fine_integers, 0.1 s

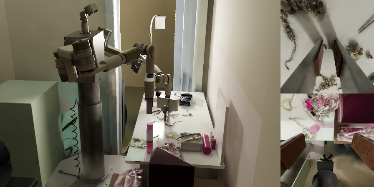R 423 -359 293, 1 0 -100, 0 -100 0, 83. L 507 109 12, -1 0 -100, -93 37 1, 17. Camera 523 -1775 890, -10 93 -34, 99 11 0
42259,-35871,29284,-31410,29,-112,8315,50702,10919,1212,17580,-25984,-63,1695

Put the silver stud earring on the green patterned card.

42259,-35871,29284,-31410,29,-112,8378,50812,10901,1216,17609,-25960,-64,130
